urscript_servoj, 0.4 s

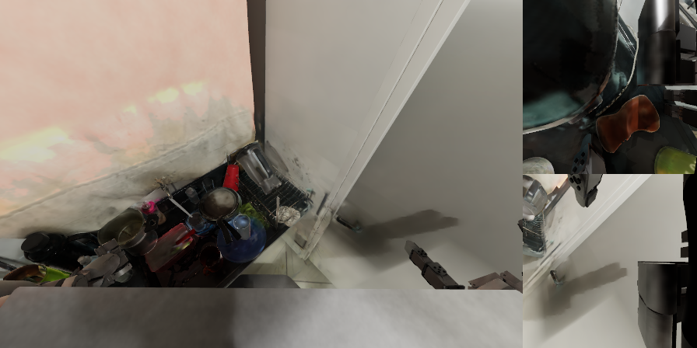R joints 77 -80 26 66 -109 -144 -21, 184 -449 448, 93 0 -37, 0 100 2, 162, tips -101 4 163, -213 -171 119, -193 -198 119, -52 -80 42, -35 -101 42. L joints -99 -74 -109 25 70 -72 60, 101 713 28, -11 -22 -97, -88 47 -1, 139, tips -106 19 158, -183 168 132, -159 189 131, -46 83 41, -29 103 40. Torso joints 131. Base. Camera 36 1 904, 66 1 -76, 1 -100 -1
servoj([1.3517, -1.3905, 0.4492, 1.1506, -1.8954, -2.5092, -0.3722]) # right
rq_move(0) # right
set_thumb([-0.101, 0.004, 0.163]) # right
set_index([-0.213, -0.171, 0.119]) # right
set_middle([-0.193, -0.198, 0.119]) # right
set_ring([-0.052, -0.080, 0.042]) # right
set_little([-0.035, -0.101, 0.042]) # right
servoj([-1.7275, -1.2891, -1.8987, 0.4443, 1.2295, -1.2529, 1.0459]) # left
rq_move(44) # left
set_thumb([-0.106, 0.019, 0.158]) # left
set_index([-0.183, 0.168, 0.132]) # left
set_middle([-0.159, 0.189, 0.131]) # left
set_ring([-0.046, 0.083, 0.041]) # left
set_little([-0.029, 0.103, 0.040]) # left
set_torso([0.131])
set_base([0.000, 0.000, 0.0000])

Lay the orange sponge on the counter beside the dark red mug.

servoj([1.3517, -1.3899, 0.4490, 1.1526, -1.8969, -2.5089, -0.3746]) # right
set_thumb([-0.100, 0.004, 0.163]) # right
set_index([-0.213, -0.171, 0.120]) # right
set_ring([-0.052, -0.080, 0.041]) # right
servoj([-1.7275, -1.2902, -1.9059, 0.4453, 1.2384, -1.2516, 1.0464]) # left
rq_move(86) # left
set_thumb([-0.106, 0.025, 0.157]) # left
set_index([-0.173, 0.157, 0.137]) # left
set_middle([-0.146, 0.175, 0.140]) # left
set_ring([-0.047, 0.084, 0.040]) # left
set_base([0.000, 0.000, -0.0002])
